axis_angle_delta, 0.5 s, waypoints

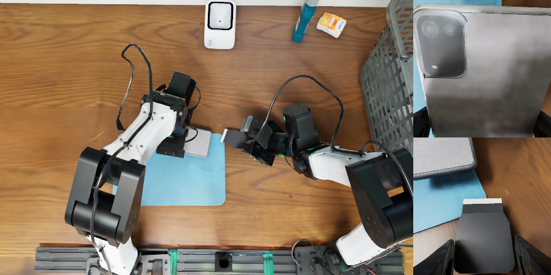R 313 -50 34, 33 73 -60, 92 -39 3, 46. L 327 126 42, 6 -1 -100, 97 -23 6, 76. Camera 41 60 919, 31 -1 -95, -5 -100 0

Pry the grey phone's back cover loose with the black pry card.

right position: -0.3 0.5 -0.3; rotation: -0.24 0.30 0.92 1.5; gripper: 3.3
left position: -0.5 0.2 -2.1; rotation: 0.06 0.52 0.85 6.2; gripper: 6.2
